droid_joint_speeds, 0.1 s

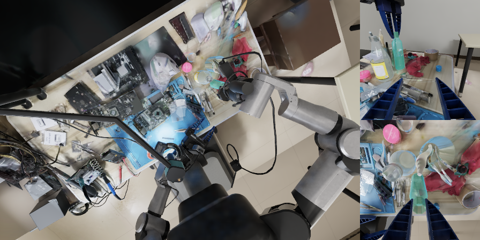R joints -57 -79 64 -101 -85 73 -54, 345 -336 172, 0 -1 -100, 1 -100 1, 21. L joints -7 8 -58 -66 -15 -30 76, 208 -204 100, 34 -94 -3, -94 -34 0, 61. Camera 582 -104 1003, -30 0 -95, -49 -86 15

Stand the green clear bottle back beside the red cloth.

[0.01, 0.11, 0.01, 0.23, 0.01, -0.01, -0.12, 1.00, 0.00, 0.00, 0.00, 0.00, 0.00, 0.00, 0.00, 0.39]
